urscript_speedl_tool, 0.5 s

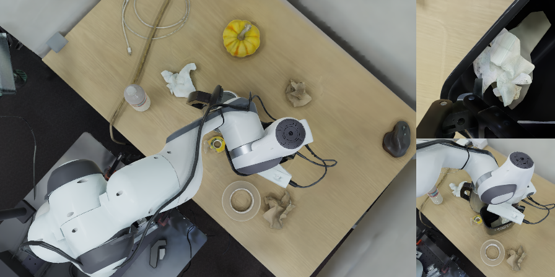R 182 1211 101, -1 100 0, -89 -1 46, 76. Camera 1354, 0 99 10, 100 0 0

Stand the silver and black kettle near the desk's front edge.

speedl(in_tool([0.023, 0.095, -0.184, 0.02, -0.11, 0.42]), a=5)
rq_move(35)
